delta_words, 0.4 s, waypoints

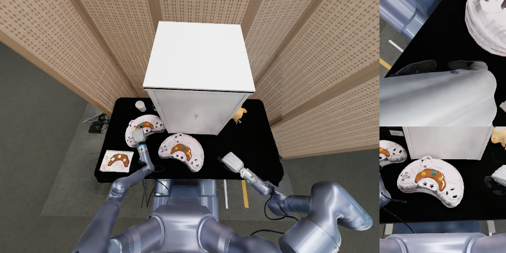R 226 760 48, -23 97 -12, -62 -6 78, 20, tips 6 101 107, -7 122 137, -14 88 86, -30 82 72, -47 87 66. L -349 864 290, 4 90 43, -49 -35 80, 78, tips -14 92 132, -9 154 140, 8 84 88, 24 83 75, 41 91 65. Camera 901, 2 93 37, 100 -2 0

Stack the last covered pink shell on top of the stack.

R away 1 tipaway 0 close 1t500500500i500500500l500500500 L right 2 down 4 near 2 tipnear 1 cw 1 close 55t500505496i501496500
